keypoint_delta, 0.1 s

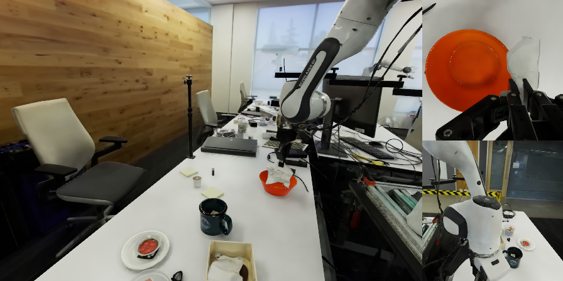R 308 383 796, 0 100 3, -60 2 -80, 9. Camera 564, 0 33 94, 100 -1 0

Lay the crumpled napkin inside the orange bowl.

R523511570495502487506500501
